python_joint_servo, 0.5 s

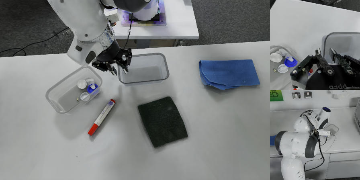R joints 1 8 -19 -123 20 122 -37, 512 -111 47, -4 25 -97, -12 96 25, 33. Camera 845 -60 552, -46 0 -89, 0 100 0
arm.servo_j([0.024, 0.139, -0.337, -2.154, 0.351, 2.138, -0.649])
arm.gripper.move(0.033)

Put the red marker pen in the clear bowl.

arm.servo_j([0.010, 0.218, -0.343, -1.910, 0.290, 2.032, -0.424])
arm.gripper.move(0.034)
